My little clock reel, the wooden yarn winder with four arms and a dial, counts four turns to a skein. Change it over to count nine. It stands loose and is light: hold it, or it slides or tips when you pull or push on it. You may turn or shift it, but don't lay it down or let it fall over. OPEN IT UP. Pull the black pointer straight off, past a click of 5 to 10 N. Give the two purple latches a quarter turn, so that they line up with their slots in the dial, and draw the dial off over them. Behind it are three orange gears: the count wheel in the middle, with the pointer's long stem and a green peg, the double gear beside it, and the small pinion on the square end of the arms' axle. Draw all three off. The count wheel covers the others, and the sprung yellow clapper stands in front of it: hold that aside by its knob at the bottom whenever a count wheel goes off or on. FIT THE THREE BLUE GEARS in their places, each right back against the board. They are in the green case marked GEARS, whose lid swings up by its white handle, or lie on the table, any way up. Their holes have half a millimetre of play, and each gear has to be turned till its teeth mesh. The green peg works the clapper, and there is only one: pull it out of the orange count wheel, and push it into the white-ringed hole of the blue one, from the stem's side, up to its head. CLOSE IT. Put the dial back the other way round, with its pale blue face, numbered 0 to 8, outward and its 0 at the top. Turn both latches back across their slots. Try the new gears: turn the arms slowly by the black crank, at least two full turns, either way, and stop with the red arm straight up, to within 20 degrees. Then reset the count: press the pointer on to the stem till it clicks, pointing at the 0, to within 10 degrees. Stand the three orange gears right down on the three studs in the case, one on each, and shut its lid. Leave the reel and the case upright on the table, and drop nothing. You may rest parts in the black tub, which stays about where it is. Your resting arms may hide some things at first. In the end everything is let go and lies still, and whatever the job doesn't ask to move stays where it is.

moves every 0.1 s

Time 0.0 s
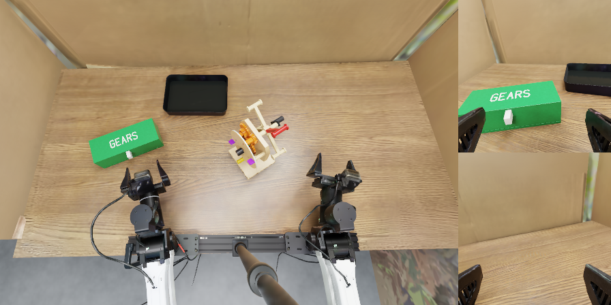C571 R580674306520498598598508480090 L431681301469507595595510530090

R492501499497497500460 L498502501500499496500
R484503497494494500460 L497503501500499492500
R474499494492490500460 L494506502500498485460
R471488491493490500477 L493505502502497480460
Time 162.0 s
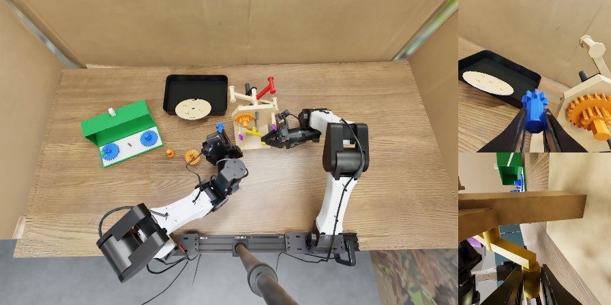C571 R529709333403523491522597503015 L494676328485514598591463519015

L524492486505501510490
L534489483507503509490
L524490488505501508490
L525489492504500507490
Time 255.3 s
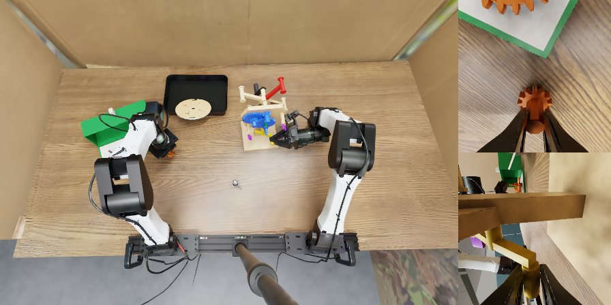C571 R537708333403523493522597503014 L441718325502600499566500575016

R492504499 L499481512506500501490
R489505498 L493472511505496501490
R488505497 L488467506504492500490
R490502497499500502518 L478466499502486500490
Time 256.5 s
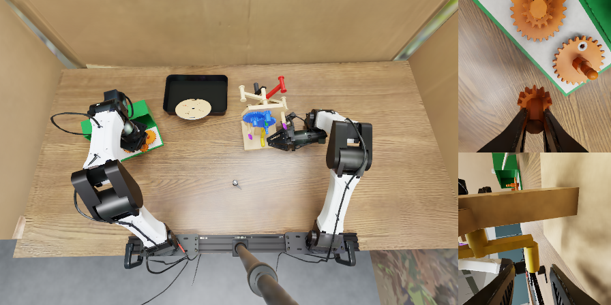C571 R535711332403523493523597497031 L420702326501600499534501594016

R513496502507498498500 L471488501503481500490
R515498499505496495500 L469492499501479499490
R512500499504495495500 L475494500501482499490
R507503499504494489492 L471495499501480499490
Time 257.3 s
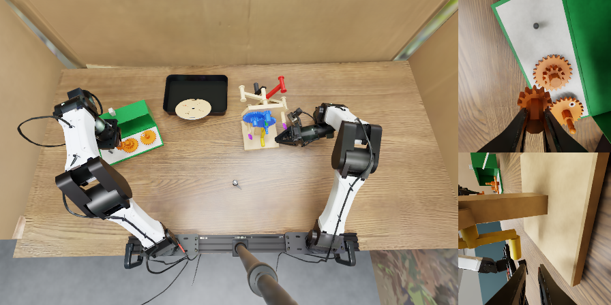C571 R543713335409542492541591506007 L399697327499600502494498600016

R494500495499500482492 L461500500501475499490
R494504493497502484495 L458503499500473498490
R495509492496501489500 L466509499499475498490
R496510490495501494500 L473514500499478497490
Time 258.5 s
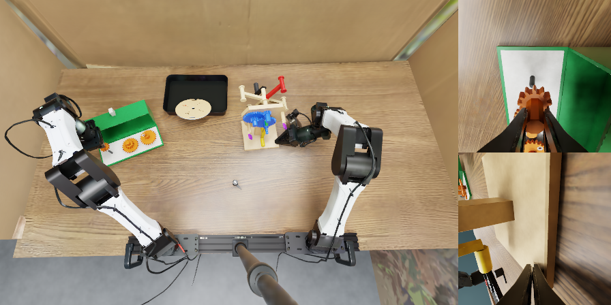C571 R544720335419559494558581506000 L382704327500600500460500592016

R499521485495496494500 L503507495499498498490
R500523485495496493500 L502504497
R501526484494496492500 L501501499
R502528483494496491500 L501498501
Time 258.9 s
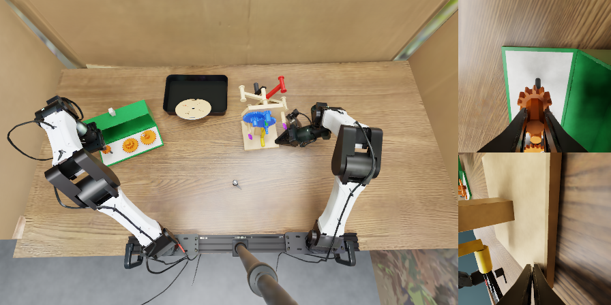C571 R544720335419559494558581506000 L383705326501600499459502591016

R503531482494496490500 L501498501
R504533481493495489500 L501498501
R504533481493495489500 L501498501
R504533481493495489500 L500497501
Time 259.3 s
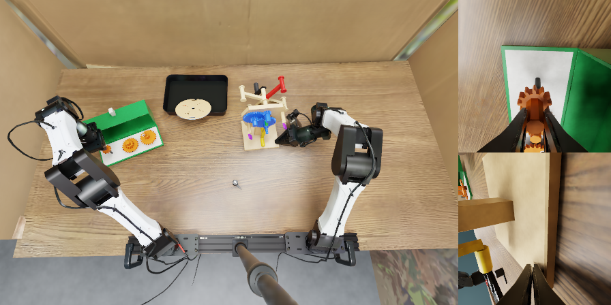C571 R544720335419558495558581505000 L383706326502600499459502591016

R504533481493495489500 L500497501
R504533481493495489500 L500498501
R504533482493495489500 L500498501
R504533481493495489500 L500498501
R504533481493495489500 L500498500
R504533481493495489500 L500498500
R504533482493495489500 L500498500
R504533481493495489500 L500498500
R504533481493495489500 L500498500
R504533482493495489500 L500498500
R504533481493495489500 L500498500
R504533481493495489500 L500498500
R504533481493495489500 L500498500
R504533481493495489500
R504533481493495489500
R504533481493495489500
R504533481493495489500
R504533481493495489500
R504533481493495489500
R504533481493495489500
R504533481493495489500
R504533482493495489500
R504533481493495489500
R504533482493495489500 L499503500
R504533482493495489500 L498506501
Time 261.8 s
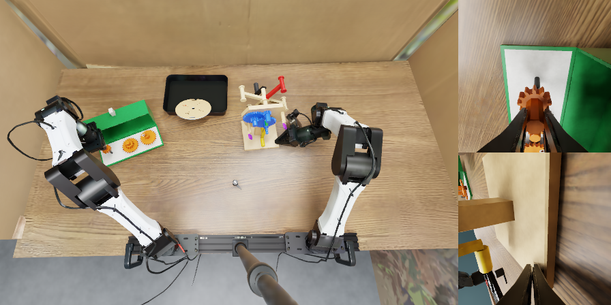C571 R544720335419558495558581505000 L383705327502600500459501591016

R504533481493495489500 L498508501
R504533481493495489500 L498508501
R504533481493495489500 L499509500
R504533482493495489500 L499511500
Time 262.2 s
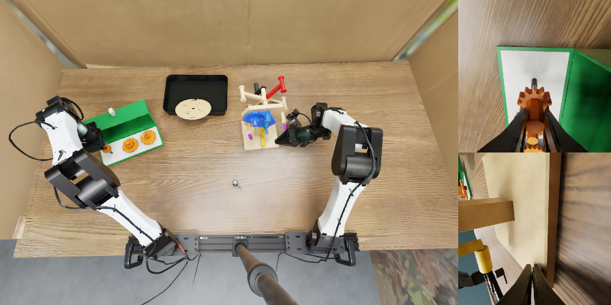C571 R544720335419558495558581505000 L382706327501600501459500591016

R504533481493495489500 L499511499
R504533481493495489500 L500509499
R504533482493495489500 L499507499
R504533481493495489500 L499507499
R504533481493495489500 L499507499
R504533482493495489500 L499506499
R504533481493495489500 L499506499
R504533482493495489500 L499506499
R504533481493495489500 L500506500
R504533481493495489500 L500506500
R504533481493495489500 L501506500
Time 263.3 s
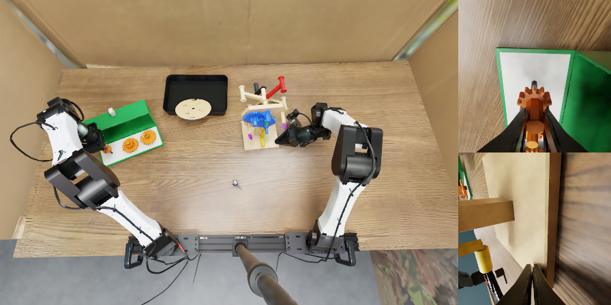C571 R544720335419558495558581505000 L382707327501600501458500591016

R504533481493495489500 L501506500
R504533481493495489500 L500504500
R504533481493495489500 L500502500
R503533481493495489500
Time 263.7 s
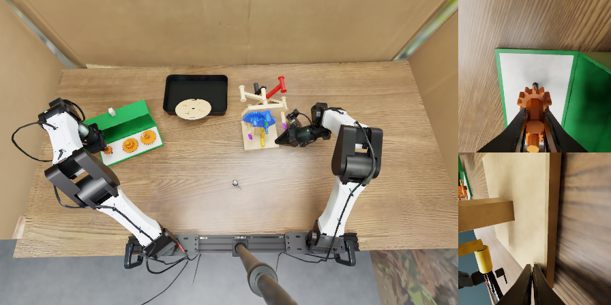C571 R544720335419558495558581505000 L382709327502600500458501591016

R504533482493495489500
R504533481493495489500
R504533481493495489500 L500501500500501500490
R504533481493495489500 L500503500499501499490
R504533481493495489500 L501506499
R504533481493495489500 L501507499498500499490
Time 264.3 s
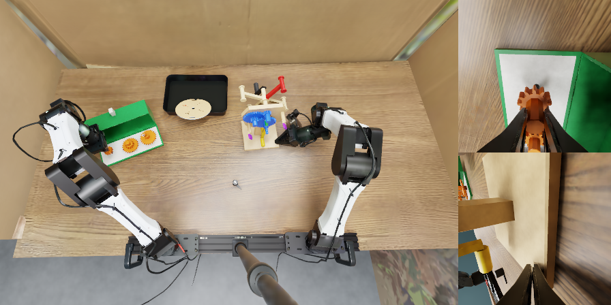C571 R544720335419558495558581505000 L382710327502600499459502591016

R504533482493495489500 L501507499498500499490
R504533481493495489500 L501509499498500498490
R504533481493495489500 L501512499
R504533481493495489500 L500512500500500500490
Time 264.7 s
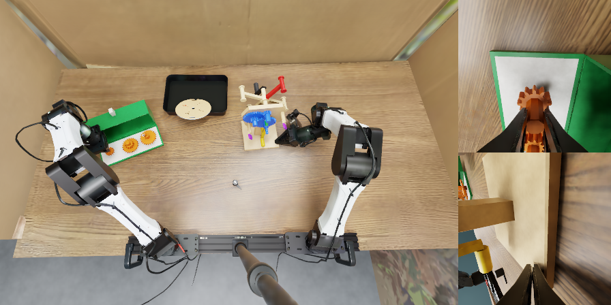C571 R544720335419558495558581505000 L382713327503600498459503591016

R504533482493495489500 L501509499
R504533481493495489500 L501509498
R504533481493495489500 L501508499501500501490
R504533481493495489500 L501511499
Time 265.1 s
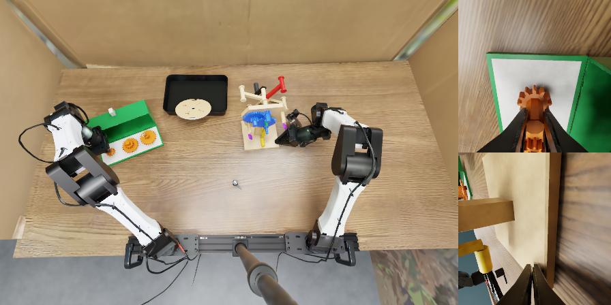C571 R544720335419558495558581505000 L382715327503600498459503591016

R504533482493495489500 L501510499
R504533482493495489500 L501508499
R504533481493495489500 L501507499
R504533481493495489500 L501506499
R504533481493495489500 L501506499
R504533481493495489500 L501506499
R504533482493495489500 L501506499
R504533482493495489500 L501506499
R504533481493495489500 L501506499
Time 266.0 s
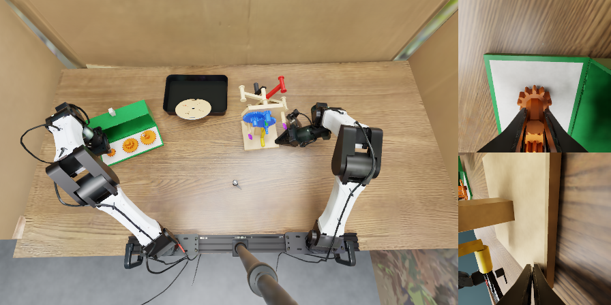C571 R544720335419558495558581505000 L382716327502600499459502591016

R504533481493495489500 L500503499500500500519
R504533481493495489500 L500501499500500500519
R504533481493495489500 L500501499500500500513
R504533481493495489500
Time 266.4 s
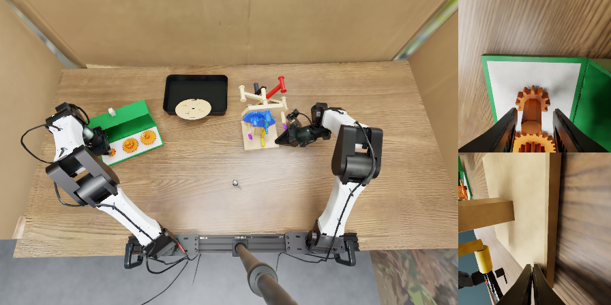C571 R544720335419558495558581505000 L382716327502600499459501591033

R504533481493495489500 L497493503501500501500
R504533481493495489500 L494485507503500503500
R504533481493495489500 L495471509505500504500
R504533481493495489500 L497458509505500504500
R504533482493495489500 L511444511507502506500
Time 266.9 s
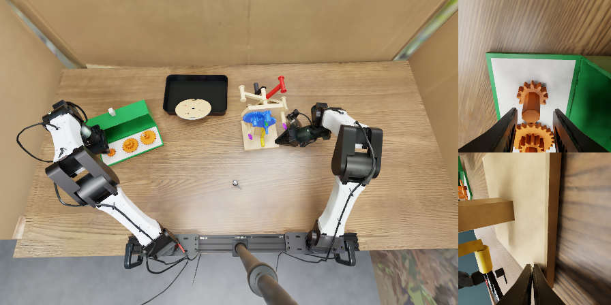C571 R544720335419558495558581505000 L382712327502600499459501591033

R504533482493495489500 L521433517511503509500
R504533482493495489500 L524428534518502511500
R504533481493495489500 L523430548523501512500
R504533481493495489500 L514448551522499509500
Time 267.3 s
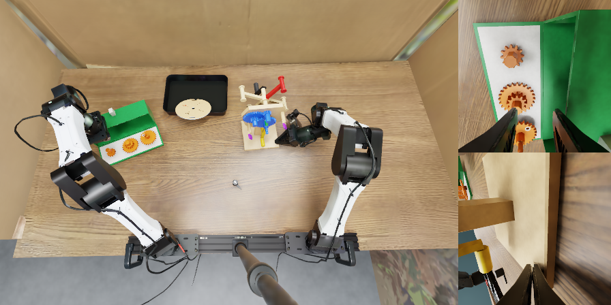C571 R544720335419558495558581505000 L388697337493599514464485592033

R504533481493495489500 L507462547519498506500
R504533481493495489500 L505470539515497504500
R504533482493495489500 L504476534513497503500
R504533482493495489500 L505484525509498501500
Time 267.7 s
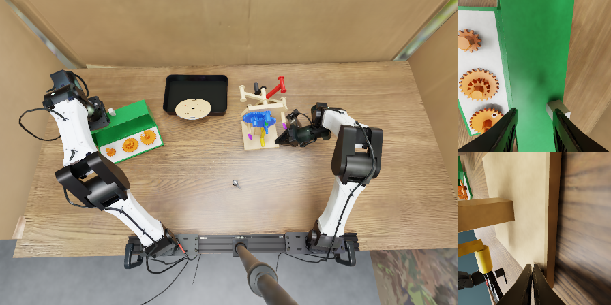C571 R544720335419558495558581505000 L388690348487595527464470588033

R504533482493495489500 L505491521507499500500
R504533481493495489500 L504492520506499500500
R504533482493495489500 L504490521506500500500
R504533482493495489500 L505489520506500500500
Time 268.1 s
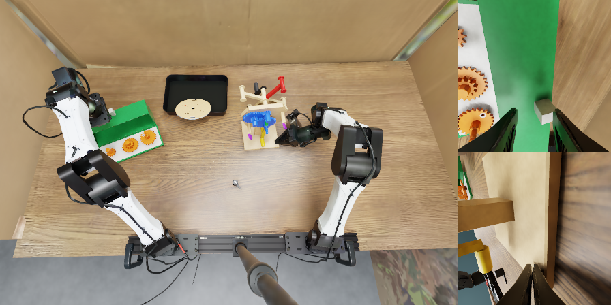C571 R544720335419558495558581505000 L388690352487594530463467587033

R504533481493495489500 L505489519506500501500
R504533482493495489500 L505490518506500501500
R504533481493495489500 L505490518506500500500
R504533482493495489500 L505490517506500500500
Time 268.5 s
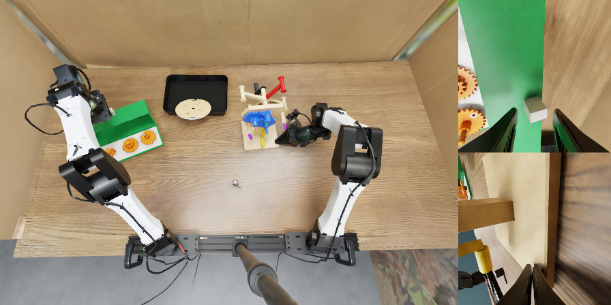C571 R544720335419558495558581505000 L388689355486593532463465586033

R504533481493495489500 L505490515505500500500
R504533481493495489500 L505490512505500500500
R504533482493495489500 L506490510504500500500
R504533481493495489500 L505490509504500500500
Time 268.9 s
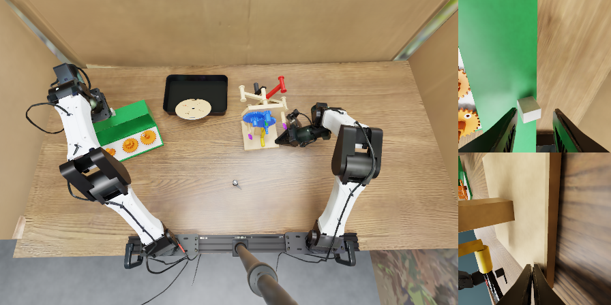C571 R544720335419558495558581505000 L388689356485593534463463585033

R504533482493495489500 L506491508503500500500
R504533481493495489500 L506491508503501500500
R504533482493495489500 L505492507503501500500
R504533481493495489500 L502495504
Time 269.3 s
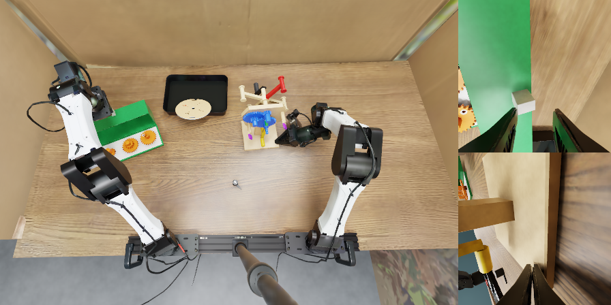C571 R544720335419558495558581505000 L389688358486592536464462585033

R504533481493495489500 L500497502
R504533482493495489500 L500497501
R504533481493495489500
R504533482493495489500
R504533482493495489500
R504533481493495489500 L502506500497500499500
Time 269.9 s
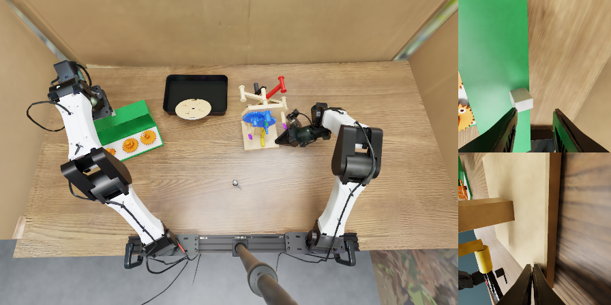C571 R544720335419558495558581505000 L389687358486592536464461585033

R504533481493495489500 L503512499494500497500
R503533481493495489500 L503513499494500497500
R504533482493495489500 L502516499494500497500
R504533481493495489500 L502515498494500498500
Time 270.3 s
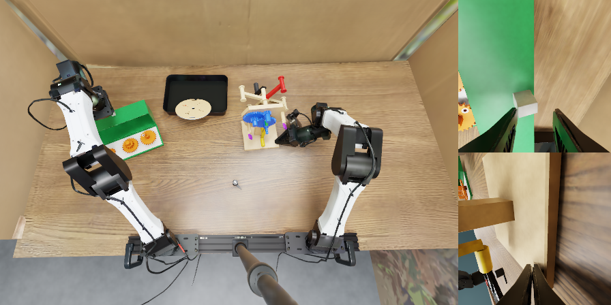C571 R544720335419558495558581505000 L390690359488594532463466586033

R504533482493495489500 L502513498494500498500
R504533481493495489500 L502512498494500498500
R504533482493495489500 L501512499496500498500
R504533481493495489500 L500512499
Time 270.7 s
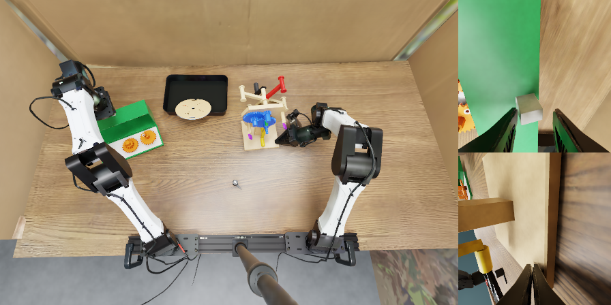C571 R544720335419558495558581505000 L390693359490595528463470588033

R504533481493495489500 L501512498
R504533482493495489500 L501511497
R504533481493495489500 L501512496497500499500
R504533481493495489500 L502511495496500499500
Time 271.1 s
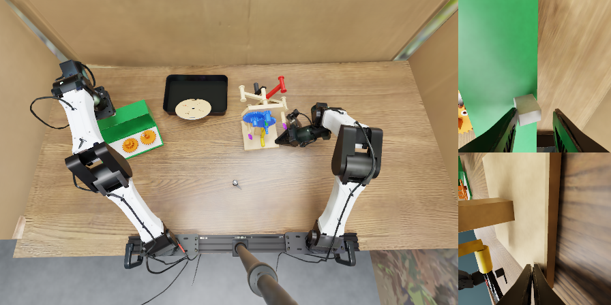C571 R544720335419558495558581505000 L390693359490595529463469588033

R504533481493495489500 L502511495497500499500
R504533481493495489500 L502511495497500499500
R504533481493495489500 L502511495497500499500
R504533482493495489500 L502508496497500499500
R504533481493495489500 L501505497
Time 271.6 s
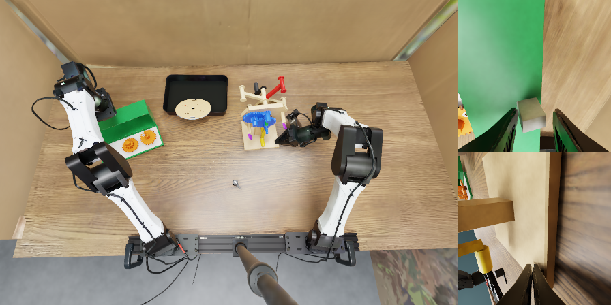C571 R544720335419558495558581505000 L390695359490596528462471588033

R504533481493495489500 L501504498
R504533482493495489500 L501504498
R504533481493495489500 L501504498
R504533481493495489500 L500504498
R504533481493495489500 L500503498
R504533481493495489500 L500502499
